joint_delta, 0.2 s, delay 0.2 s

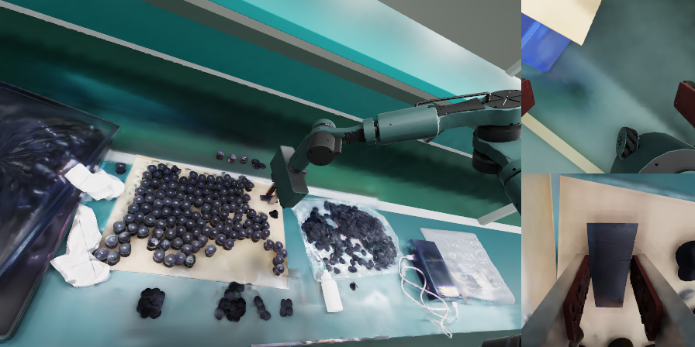R joints 38 48 136 88 89 -44 -26, 673 -451 19, 0 0 -100, -96 29 0, 23. L joints -51 -97 106 -143 23 37 -24, 325 425 -103, 47 2 -88, 26 -96 13, 86. Base. Head -34 56. Camera 425 -22 577, 43 -56 -71, -43 -82 38

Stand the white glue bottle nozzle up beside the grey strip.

R498505499496499500502516 B500500500
